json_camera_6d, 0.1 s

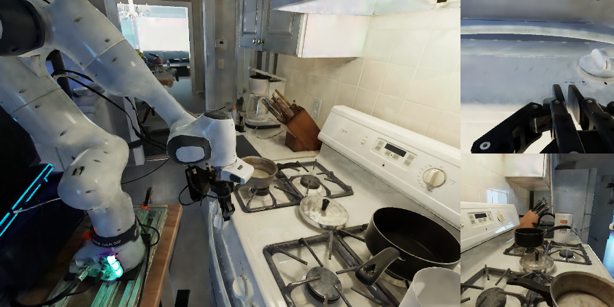R -14 200 728, 5 87 49, -31 -45 84, 13. Camera 532, 1 -88 -47
{"arm": {"position": [-0.014, 0.200, 0.728], "rotation": [-0.950, 0.197, -0.244, -0.308, -0.454, 0.836], "gripper": 0.013}}

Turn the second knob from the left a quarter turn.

{"arm": {"position": [-0.024, 0.191, 0.733], "rotation": [-0.958, 0.172, -0.229, -0.283, -0.454, 0.845], "gripper": 0.014}}
